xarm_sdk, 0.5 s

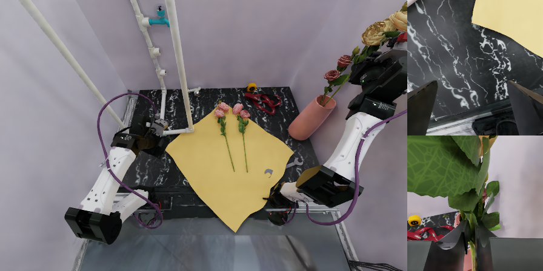R 379 -515 476, 96 -28 4, -28 -96 3, 7. L 218 278 160, 48 -7 -87, -43 -89 -16, 86. Camera -122 25 852, 51 2 -86, 0 -100 -2
right.set_servo_cartesian([379.1, -515.0, 475.7, 32.1, -87.2, 131.6])
right.set_gripper_position(70)
left.set_servo_cartesian([218.2, 277.5, 159.7, -169.4, -27.2, -30.8])
left.set_gripper_position(850)

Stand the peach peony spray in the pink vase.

right.set_servo_cartesian([382.8, -515.6, 428.9, 56.4, -81.3, 107.3])
right.set_gripper_position(0)
left.set_servo_cartesian([218.4, 277.4, 159.8, -169.5, -27.3, -30.8])
